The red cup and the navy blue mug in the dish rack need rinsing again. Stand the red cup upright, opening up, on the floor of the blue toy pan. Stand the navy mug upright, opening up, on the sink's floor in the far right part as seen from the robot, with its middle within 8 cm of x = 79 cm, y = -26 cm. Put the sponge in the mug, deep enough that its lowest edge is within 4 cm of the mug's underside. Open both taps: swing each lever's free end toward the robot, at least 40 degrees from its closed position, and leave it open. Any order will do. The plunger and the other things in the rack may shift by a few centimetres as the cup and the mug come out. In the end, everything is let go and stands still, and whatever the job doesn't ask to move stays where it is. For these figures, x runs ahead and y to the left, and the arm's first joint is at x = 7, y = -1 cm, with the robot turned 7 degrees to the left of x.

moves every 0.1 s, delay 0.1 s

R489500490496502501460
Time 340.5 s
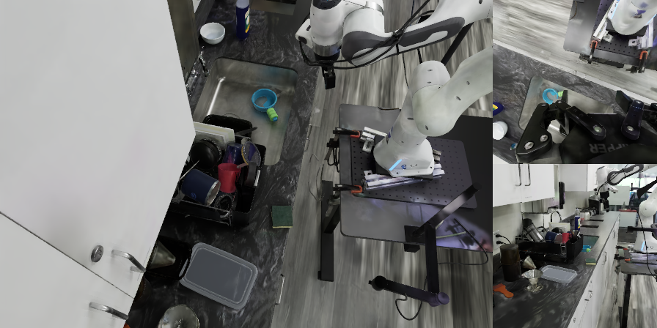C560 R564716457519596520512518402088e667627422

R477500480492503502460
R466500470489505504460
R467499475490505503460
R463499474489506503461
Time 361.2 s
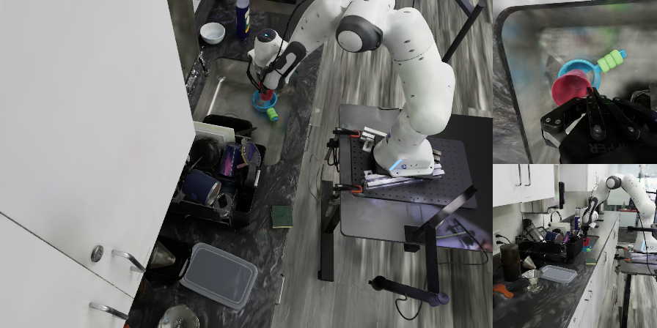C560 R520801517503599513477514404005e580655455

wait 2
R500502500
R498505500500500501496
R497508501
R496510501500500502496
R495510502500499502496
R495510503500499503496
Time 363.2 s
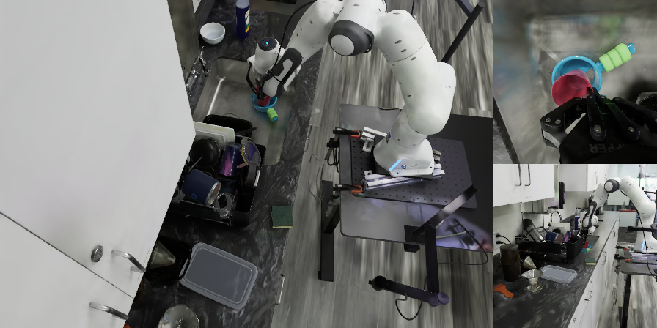C560 R517812517499599513477513404005e577662459

R498511502
R498511502
R498511501
R498512501
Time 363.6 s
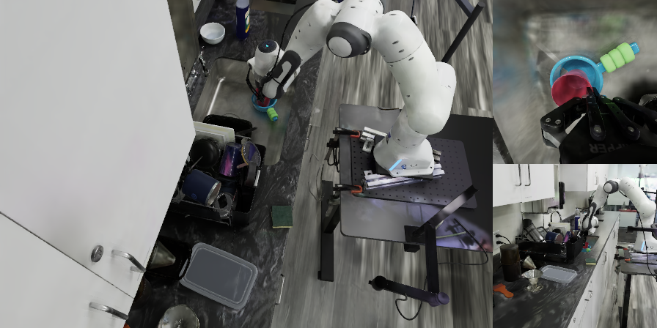C560 R517813518499599514477513404005e576663459

R500500500
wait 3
R500497500500500500531
R500493500500500500531
R500470500500500500529
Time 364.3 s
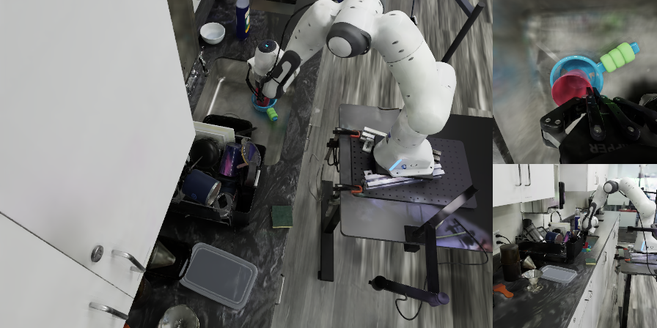C560 R517813518499599514477513404021e577662459

R501446499500500500520
R502425492501499500510
R509413483501497499500
R515432480501497497500
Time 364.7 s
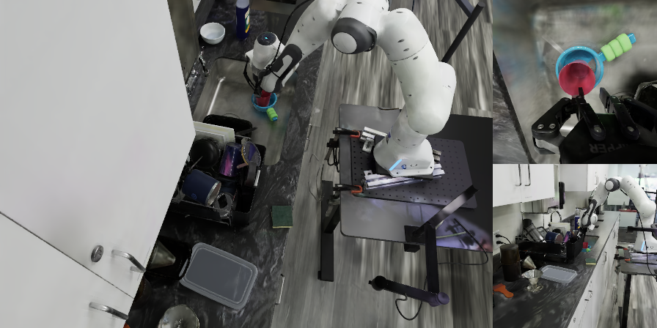C560 R512799519495599515476514404036e580656456

R519437466503495497500
R521441457505493497500
R521441446508492498500
R520437438509491500500
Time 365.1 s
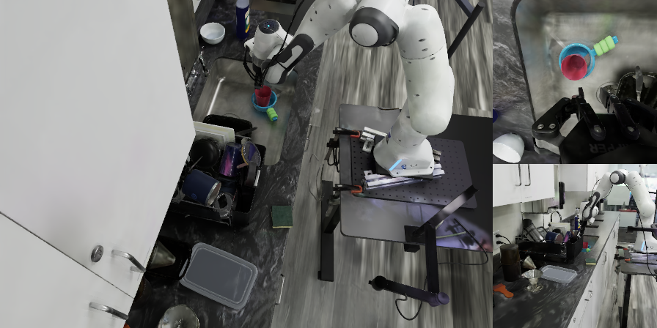C560 R512780509493598521485519403036e590642446

R520452450507494500500
R520453449507494502500
R520452450508493503500
R518446445509492503500
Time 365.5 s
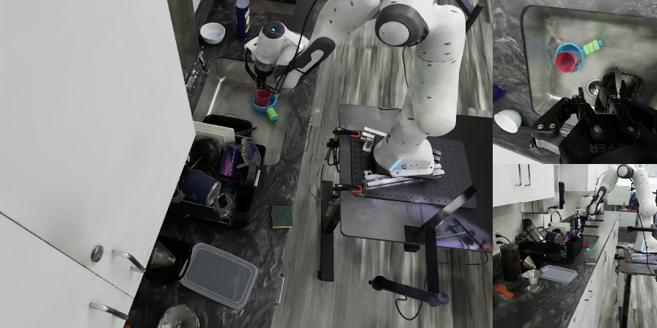C560 R513768497490596527492526404036e600633438

R517441438509491504500
R518439435509491504500
R521439436510491504500
R521440438510491504500
